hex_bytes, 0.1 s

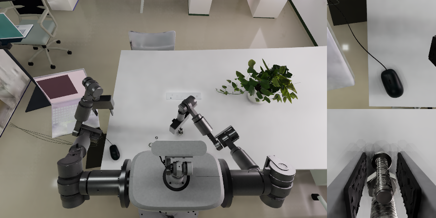R 110 1220 570, -2 100 3, 64 -2 77, 26. L -384 1040 600, -1 100 0, 100 1 3, 94. Camera 1249, 0 85 52, 100 0 0

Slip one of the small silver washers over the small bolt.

7FD8068058008008008FD800800800800800800003
